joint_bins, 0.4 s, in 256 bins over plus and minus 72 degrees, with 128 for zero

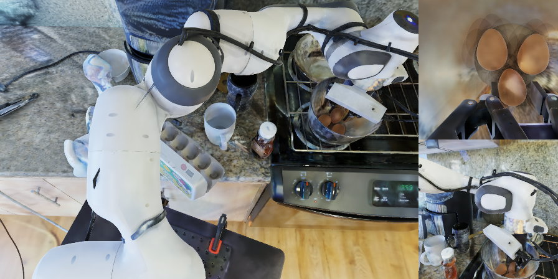R joints -161 -68 107 -87 67 105 -46, 600 -348 52, 0 0 -100, 28 96 0, 42. Camera 32 -130 798, 43 14 -89, 32 -95 0

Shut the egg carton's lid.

128 127 127 128 129 128 128 121
